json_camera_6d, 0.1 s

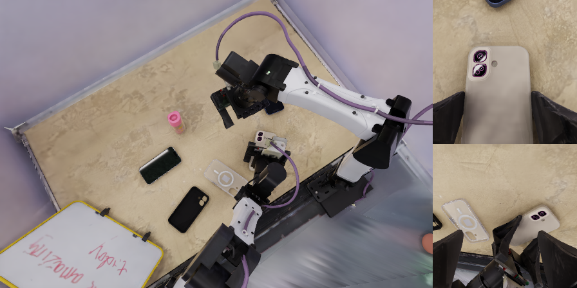R 68 -82 711, -23 11 97, 84 -48 26, 90. L 169 17 826, 22 -75 63, 97 23 -6, 75. Camera 837, 0 -20 -98
{"right": {"position": [0.068, -0.082, 0.711], "rotation": [-0.488, -0.873, -0.021, 0.841, -0.476, 0.256], "gripper": 0.090}, "left": {"position": [0.169, 0.017, 0.826], "rotation": [0.100, -0.620, -0.778, 0.971, 0.230, -0.059], "gripper": 0.075}}

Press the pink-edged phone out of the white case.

{"right": {"position": [0.068, -0.086, 0.727], "rotation": [-0.290, -0.947, 0.138, 0.944, -0.259, 0.205], "gripper": 0.090}, "left": {"position": [0.169, 0.017, 0.826], "rotation": [0.100, -0.620, -0.778, 0.971, 0.230, -0.059], "gripper": 0.058}}
